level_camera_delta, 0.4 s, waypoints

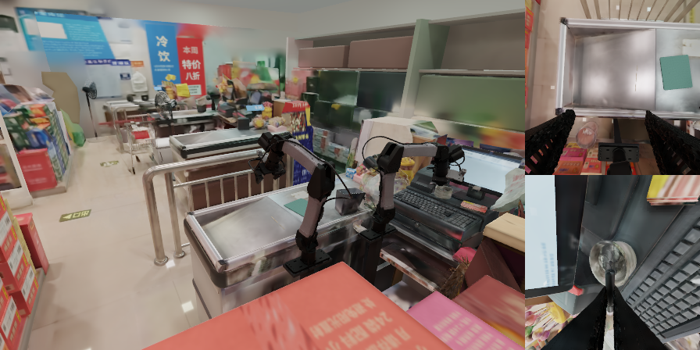R 932 580 1314, 41 83 38, -48 55 -69, 9. L 18 505 1194, -24 89 40, 86 0 51, 94. Camera 836, 0 37 93, 100 0 0

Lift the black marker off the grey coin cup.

R390488532513470501491 L500500500
